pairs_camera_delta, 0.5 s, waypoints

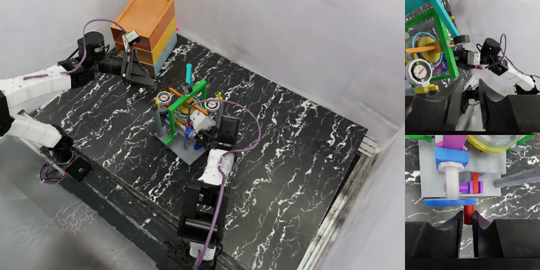R 27 24 1157, -36 -22 91, 68 -73 10, 15. L -156 -163 1048, 99 12 6, 8 -15 -99, 26. Camera 1105, 1 -53 -85

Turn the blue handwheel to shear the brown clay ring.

R: position x=-6 y=+6 z=+6 rotation rx=-3.0 ry=-1.0 rz=+1.1 grip=-7 | L: position x=+0 y=+0 z=+0 rotation rx=+0.0 ry=+0.1 rz=+0.0 grip=+1
